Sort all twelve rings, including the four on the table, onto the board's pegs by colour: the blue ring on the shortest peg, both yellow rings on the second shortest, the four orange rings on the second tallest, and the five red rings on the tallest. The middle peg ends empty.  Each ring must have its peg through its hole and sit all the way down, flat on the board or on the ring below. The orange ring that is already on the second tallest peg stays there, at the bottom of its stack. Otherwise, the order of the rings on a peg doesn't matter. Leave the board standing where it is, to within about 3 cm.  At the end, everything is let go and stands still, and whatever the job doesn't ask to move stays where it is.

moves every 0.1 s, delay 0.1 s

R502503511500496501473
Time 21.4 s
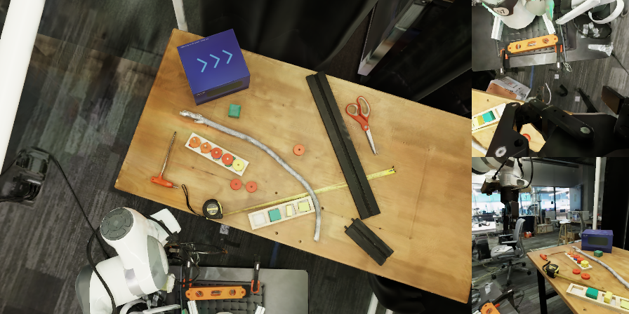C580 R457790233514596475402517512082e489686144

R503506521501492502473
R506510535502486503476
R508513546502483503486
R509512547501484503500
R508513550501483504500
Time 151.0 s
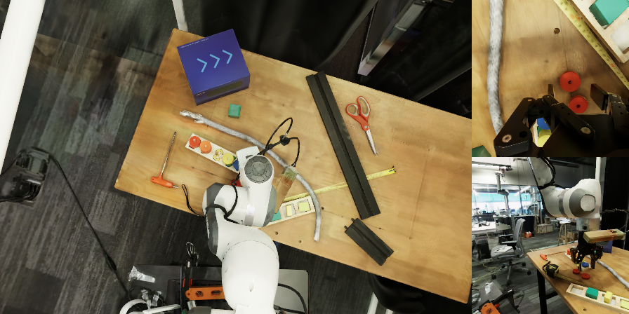C580 R516835286500600500451500413055e505690202

R502512497
R502509497
R502509497
R501508498
R501509498
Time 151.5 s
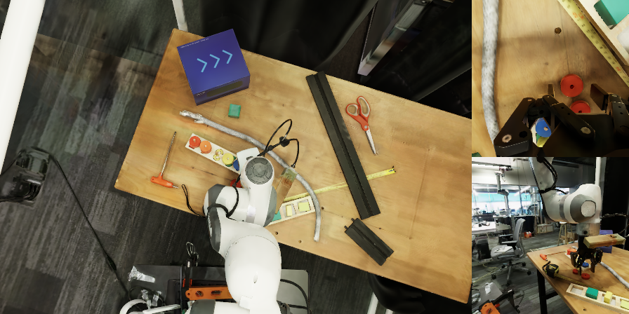C580 R517839286500600500451500413055e506692205

R501510498
R501507498
R501505498
R500502498
hold
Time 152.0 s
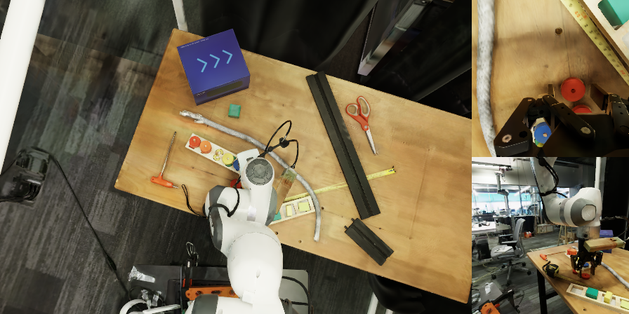C580 R517841286500600500452500412055e507693206

hold
hold
R500500499500500500465
R500500500500500500465
R500500500500500500468
R500500500500500500478
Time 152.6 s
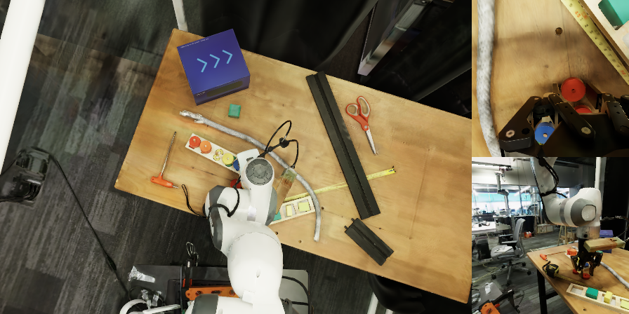C580 R517841286500600500452500412035e507693206

R500493500500500500485
R500486500500500500485
R500479500500500500485
R500473499
R498462498
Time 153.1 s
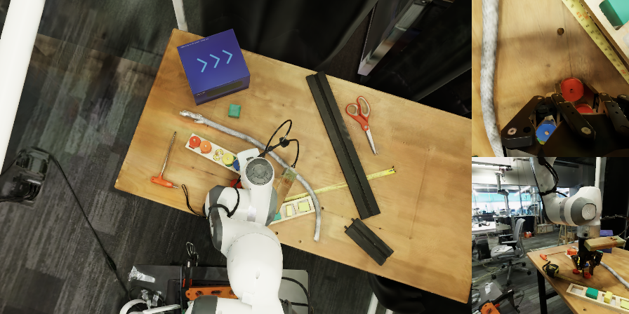C580 R518839287501600501452501412035e506692204

R496453496
R484451504
R474453512
R464465520499499502490
R458477524498499503490
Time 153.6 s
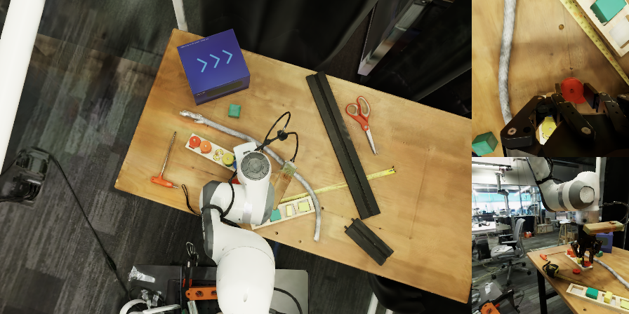C580 R513825291503600502452503412035e502689199

R463487520498500503490
R464494521497500503490
R463498524497500503490
R461500528497500502490
R458500532497500502490
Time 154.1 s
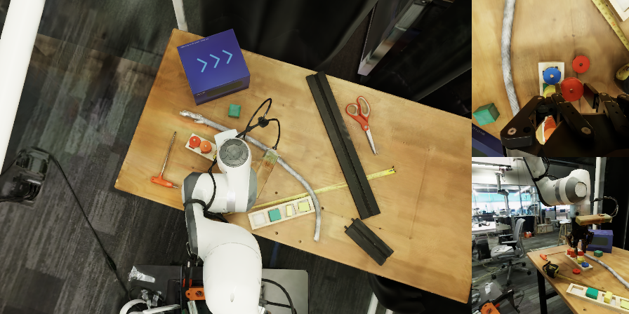C580 R500822299501600503453503412035e500689201

R458501533497500501490
R459500533497499501490
R470501526496499501490
R471500526496500501490
R470500526497500501490
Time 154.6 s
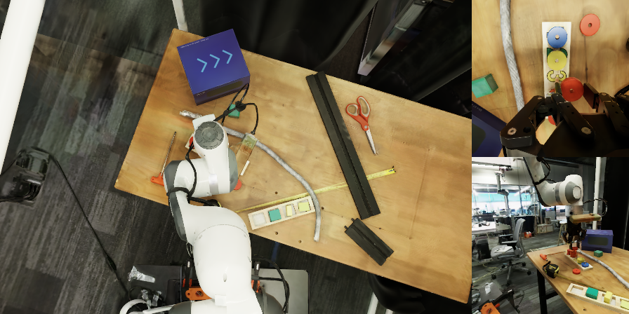C580 R487822309501600503454503411035e499693208

R468500527497500501490
R471500523497499501490
R475500520497499500490
R480500518497500500490
R483499515497500500490
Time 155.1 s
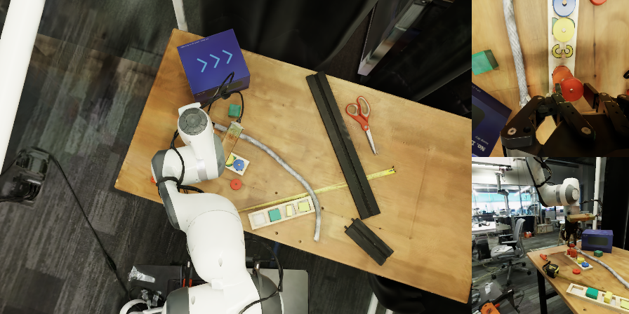C580 R477823317500600503454503411035e498697215

R485499513497500500490
R487499511497500500490
R491499508497500500490
R493501506497500500490
R495503504497500500490
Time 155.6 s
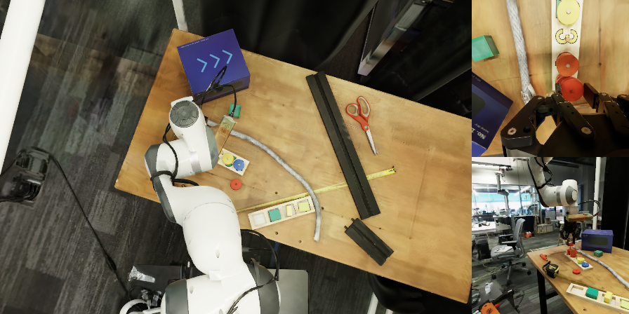C580 R472823321500600503454502411035e497699218

R495505503497499500490
R495507503497499500490
R496504503497500500490
R496502503
R498499502
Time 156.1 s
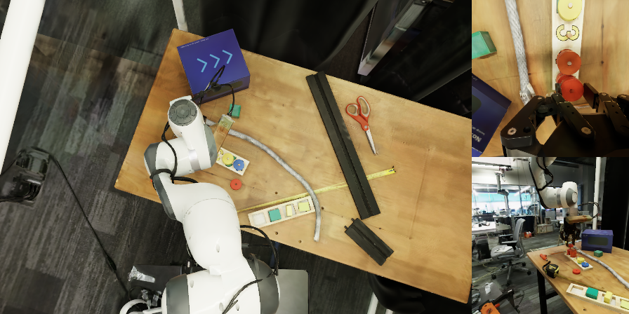C580 R471825322500600502454502411035e497701220

R498498501
R499498501
R499498501
R499498501
hold
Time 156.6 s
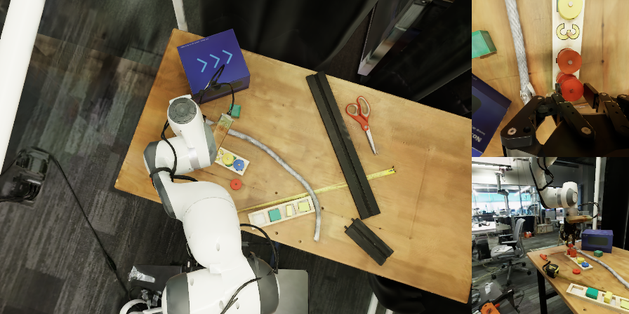C580 R471825322500600501454501411035e497701221

hold
hold
hold
hold
hold
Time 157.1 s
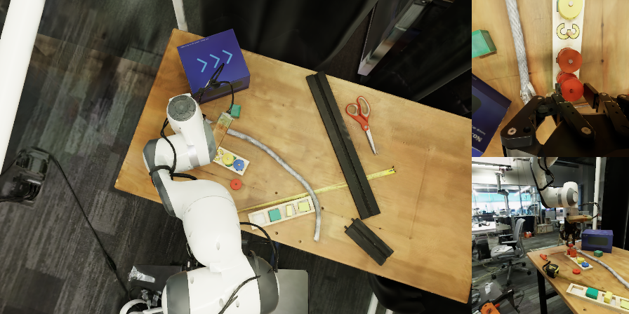C580 R470825322500600500454500411035e497702222

hold
R499500499
hold
R499501499
hold
R500502500
hold
R500502500
hold
R500502500
hold
R500502500
hold
R500502501
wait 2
R500502501
R500502501
R500503501
R500504501
R500505501
R500508501
R500510501
R500513501
R501515501
R501511501
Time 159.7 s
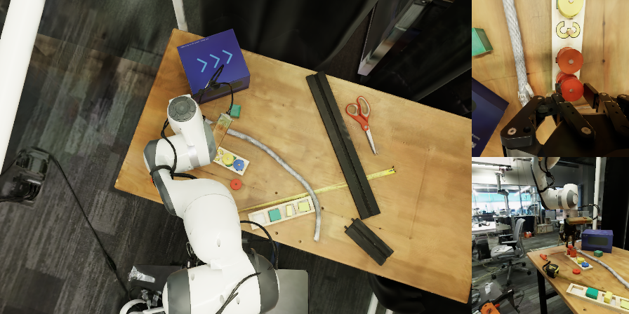C580 R470829322500600499454499411035e497703223

R502507501
R502504502
R502502502
R503500502
R503500502
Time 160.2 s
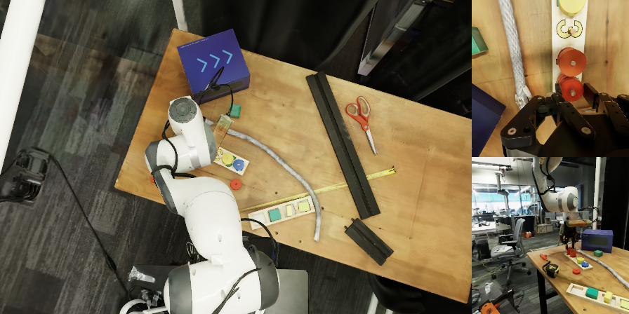C580 R470831322499600499454499411035e497704224

R503500502
R502500501
hold
hold
hold
hold
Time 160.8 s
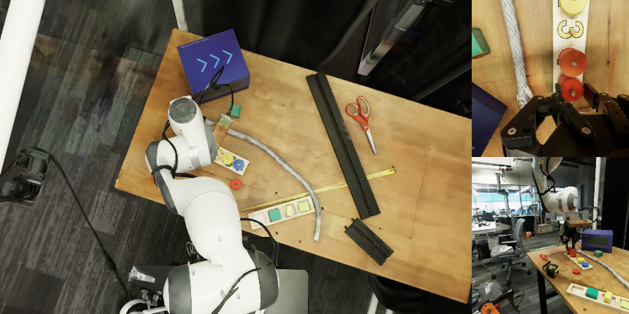C580 R470831322500600500454500411035e497704224

R501499499500500500520
R501499499500500500520
R501491499500500500520
R500484499500499500511
R507478491500504500500
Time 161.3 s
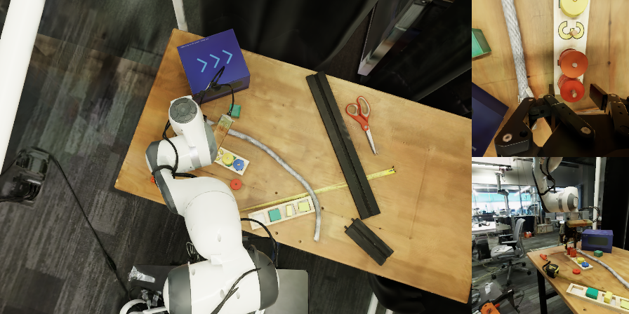C580 R471831323500600500454500411055e497703223

R514473483500508500500
R522478471499516500500
R528484461498522501500
R530490456498526502500
R530493455499528502500
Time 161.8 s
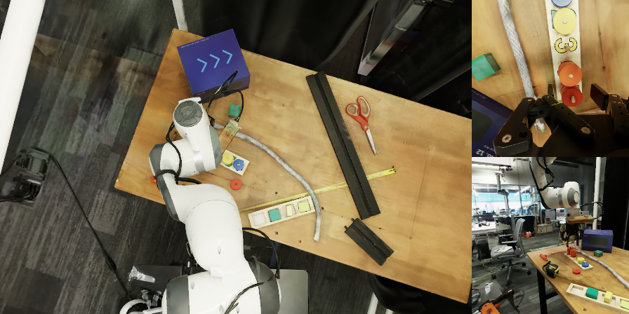C580 R479825318502600501438502421055e497699218

R529494455499529502500
R528494455500529503500
R527493455500529503500
R527493456500529502500
R527493456500529502500
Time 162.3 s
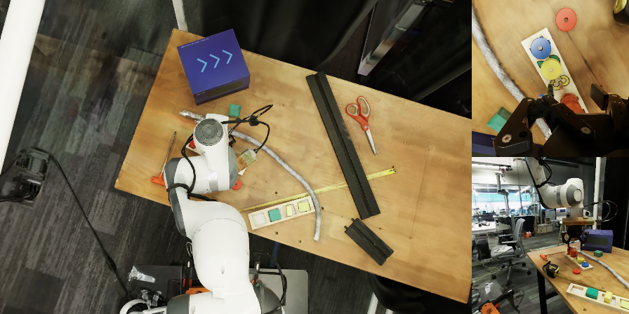C580 R489825307502600500416501445055e498693209

R527493457501529502500
R526495457501529502500
R527497457501529502500
R522507462500523502500
R517517467500517502500
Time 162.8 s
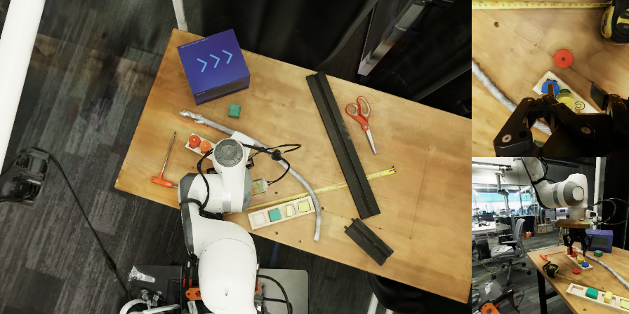C580 R502826294502600500402502480055e498689201

R509516476500510502500
R502520484500506502500
R499520491500504502500
R497522495500502502500
R498518496
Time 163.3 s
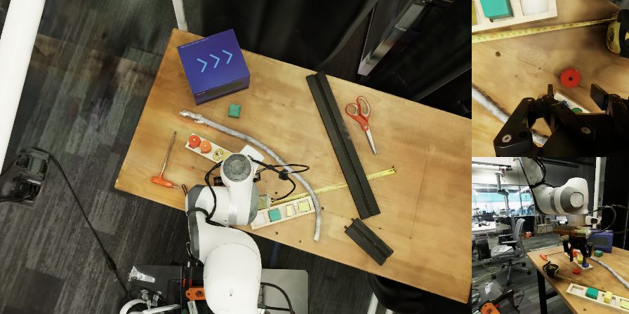C580 R505832288501600500401501488055e499689201

R499517497
R499515498
R500514498
R500511498
R500511498
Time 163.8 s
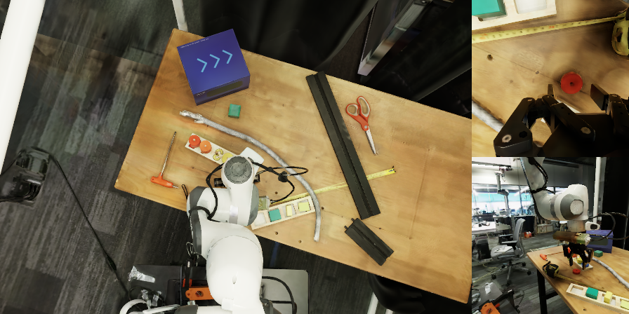C580 R505837288500600500401500489055e500691204

R500511498
R499511498
R499512498
R499509498
R499507498
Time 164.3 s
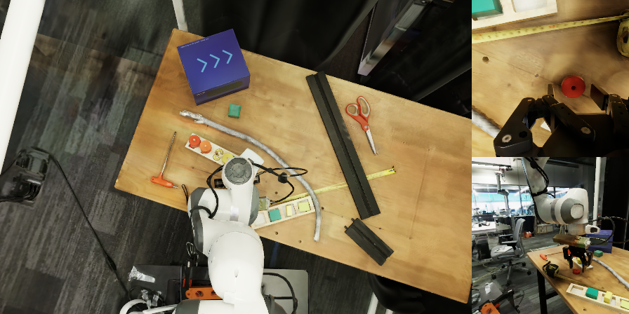C580 R505840288500600500401500489055e501692206

R499504499
R499502499
R500502499
R500502499
R499502499
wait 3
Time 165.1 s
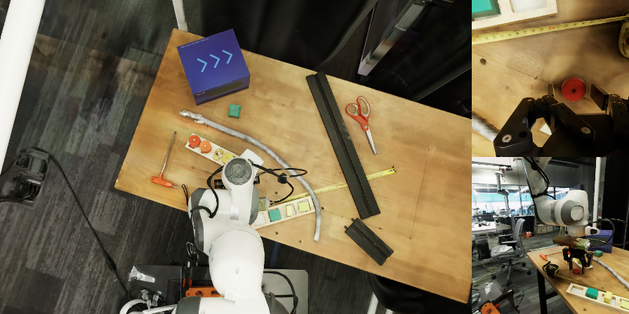C580 R505841288500600500401500489055e501692207

hold
hold
R500500500500500500465
R500500500500500500465
R501500500500500500468
R501500500500500500478
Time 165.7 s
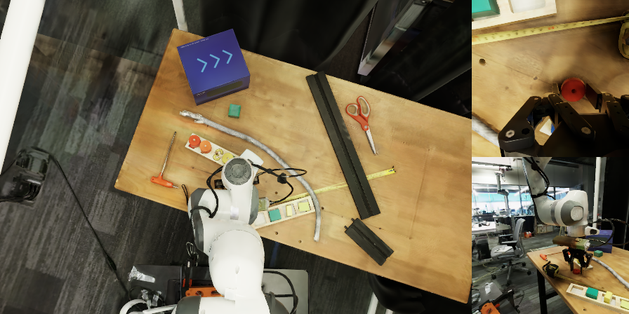C580 R504842288500600500401500489035e501692207

R501493500500500500485
R500486500500500500485
R500479500500499500485
R500473499500497500490
R499462497499490500490
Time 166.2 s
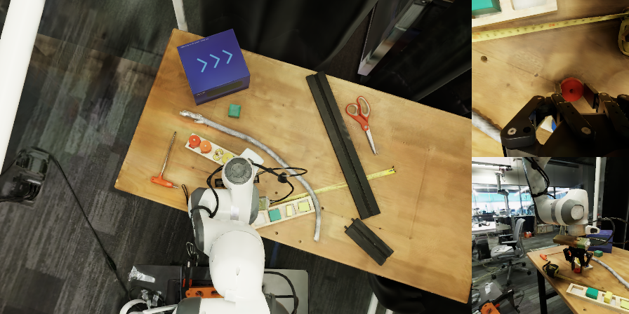C580 R505839289501600501401501489035e501692206

R499453496498484500490
R489452505498478501490
R479454514499475501490
R468466522499474502490
R463478526498474502490
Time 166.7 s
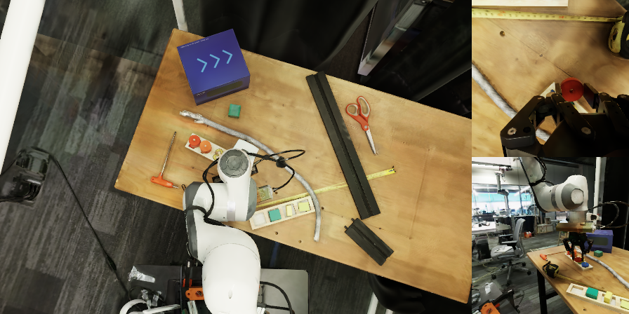C580 R501825293502600502406503465035e499689200

R469488521498480503490
R469495524497479502490
R468500527497478502490
R472501524497481502490
R470502527497479501490
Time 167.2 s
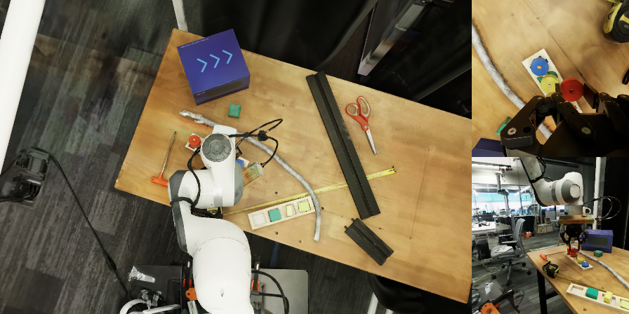C580 R490822302501600502418502443035e498690203

R469502530497477500490
R474501526497480500490
R471501528497480500490
R472501527497480500490
R474501526498481500490
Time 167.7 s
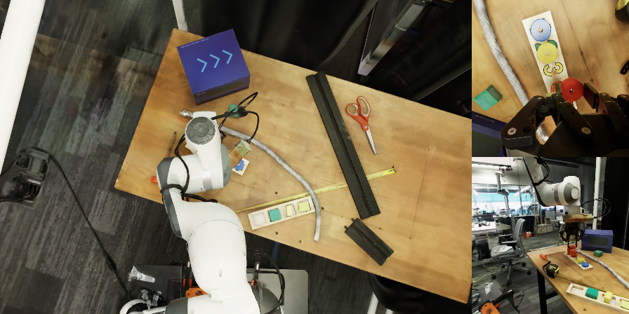C580 R482822311501600502432502427035e498694210

R476501524498482501490
R479501520498484500490
R482501517497486500490
R484500513497488500490
R486500511497490500490
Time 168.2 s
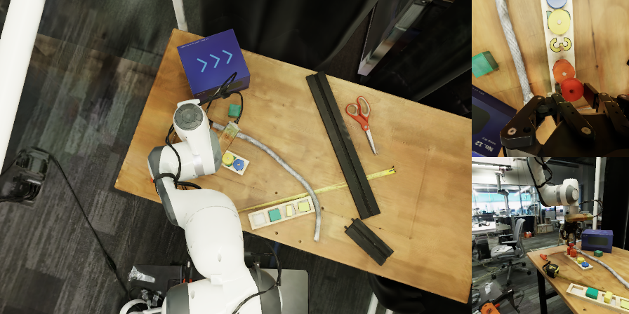C580 R474823319500600502447502416035e497698217

R490500507498492500490
R492503505498493500490
R493505503498494499490
R492507503498495499490
R492508503498495499490
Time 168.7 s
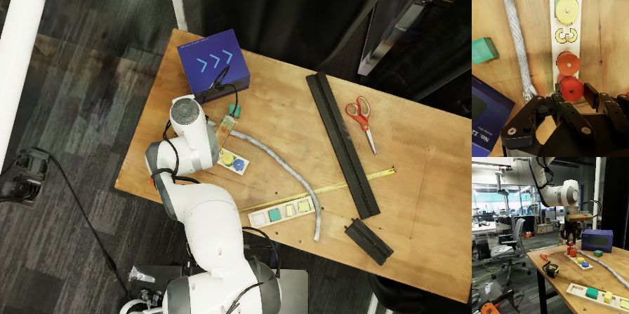C580 R472823322500600502451501413035e497700219

R493506502498496500490
R495503501498497500490
R496501501498497500490
R496499501499497500490
R496499500499497500490
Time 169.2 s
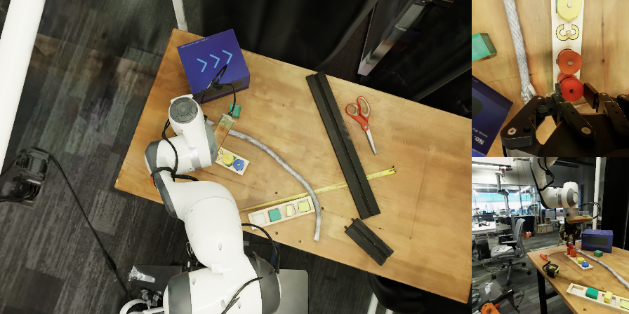C580 R471825322500600501452501412035e497702221

R496499500498497500490
R497499499498497499490
R498500499
hold
hold
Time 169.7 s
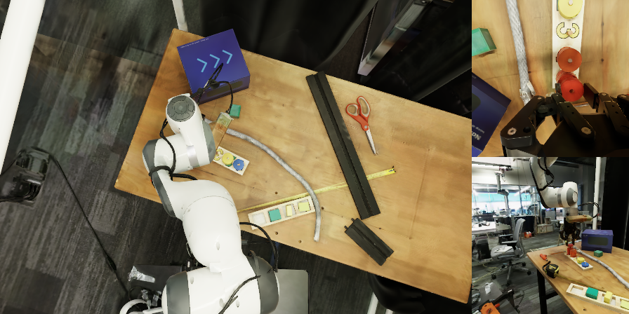C580 R470825322501600500455500411035e497702221

hold
hold
hold
hold
hold
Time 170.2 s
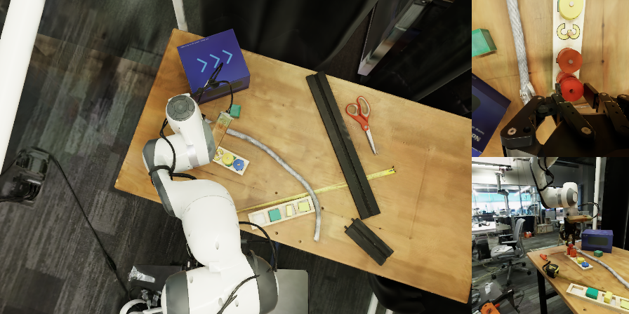C580 R471825322501600500455500411035e496702222

hold
hold
R499500500
R499501500
hold
hold
R500502500
hold
hold
hold
R500501501
R500501501
R500502501
hold
hold
R500502501
R500502501
R500502501
R500503501
R500504501
R500506501
R500508501
R501509501
R500500500
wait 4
R500499500
R500498500
R500498500
R500498500
R500497499
R500497500
R500498500
R501498500
R501498501
hold
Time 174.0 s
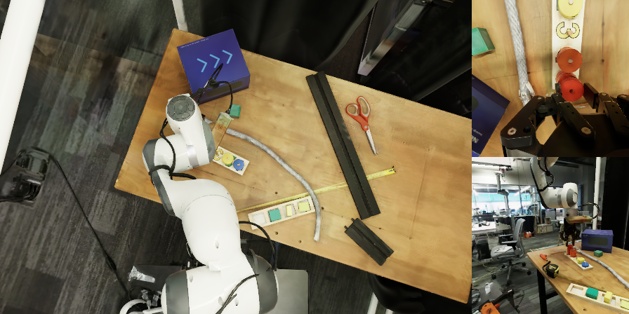C580 R470826322500600500454500411035e496702222

R501499501
hold
hold
R501500500
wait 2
R501501500
hold
R501502500
R500502500
R500502500
R500503500
R500503500
R500504500
R500504500
R500505500
R501506500
R501506500
R501506500
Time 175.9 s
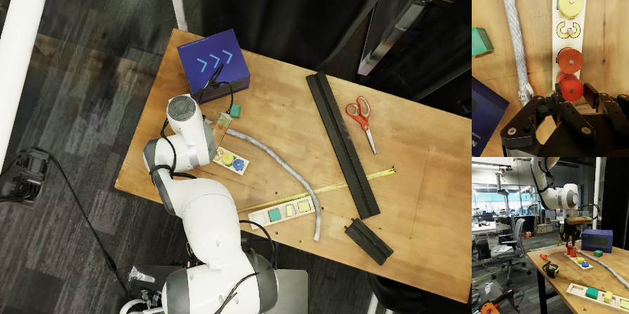C580 R470828322500600499454499411035e496703223

R501504500
R501503500
hold
hold
hold
R501500500501500500520
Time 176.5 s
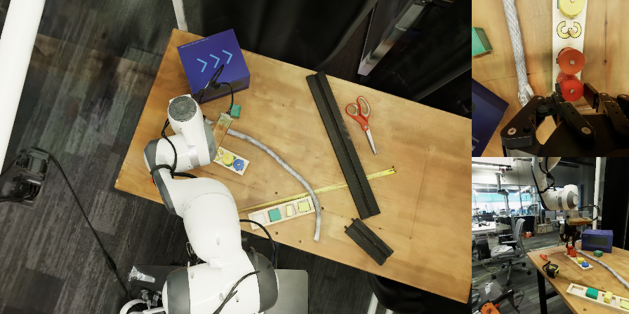C580 R470828322500600499454499411035e497703223

R501500500501500500520
R501494499500500500520
R501487498500500500511
R505474496
R510461493
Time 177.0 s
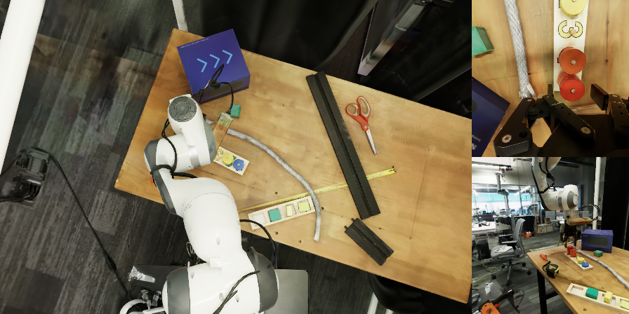C580 R470828323500600501454500411055e497702222

R519453487
R524451480
R522459476
R517467474497501501500
R508479477497501502500
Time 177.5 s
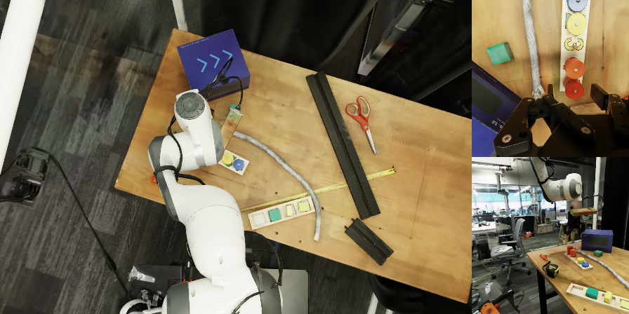C580 R480814323502600503454503411055e498698216

R500487480497501502500
R496492483497500502500
R495494486497500502500
R495493487497500503500
R496493488497501503500
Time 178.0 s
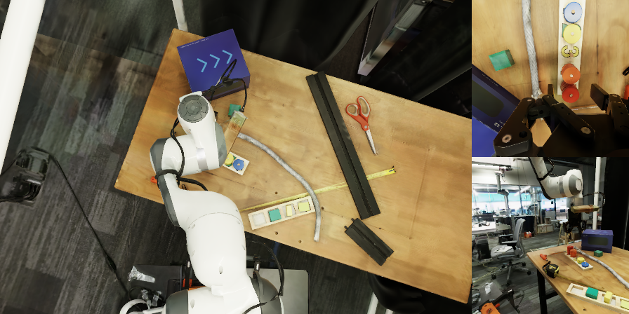C580 R480813320502600502455502411055e498695213

R497493490
R499494493
R499497496
R500499498
hold
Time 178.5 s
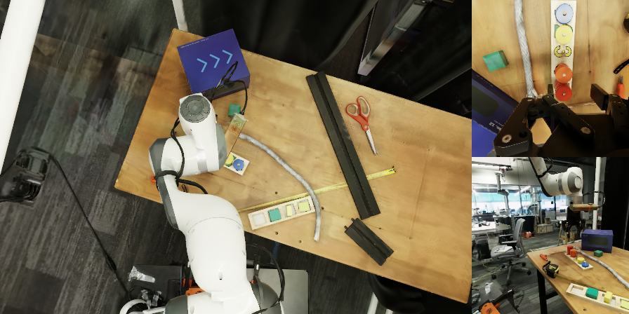C580 R480811318500600500454500411055e498694211

hold
hold
R499501502
R499501502
R499501502
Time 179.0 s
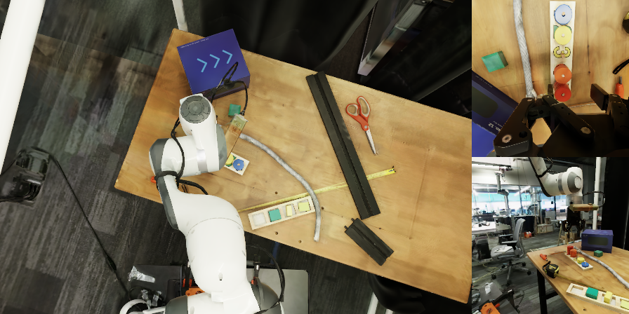C580 R480811317500600500454499411055e498694211

R499501502
R499501502
R499501502
R499501502
R500501502
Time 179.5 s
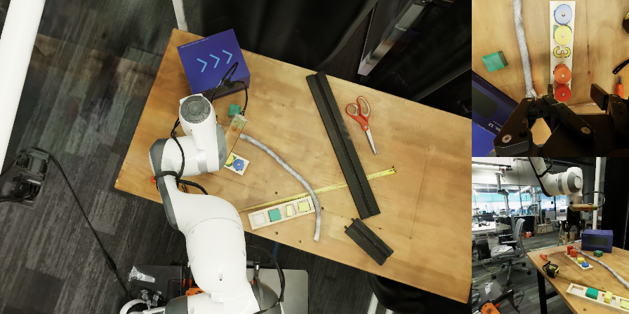C580 R480811317500600500454499411055e498694211

R500501502
R500501502
R500501502
R500501502
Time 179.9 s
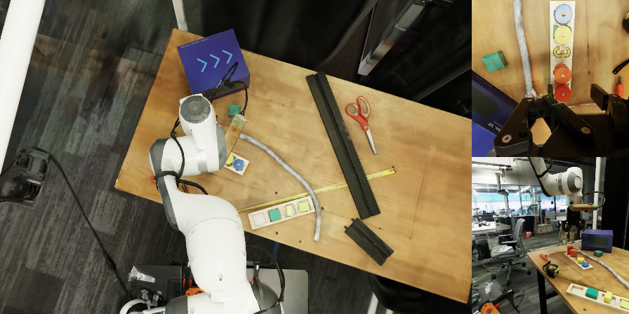C580 R480811317500600500454499411055e498694211

R500501502
R500500502
R500500502
R500500502
R500500502
done
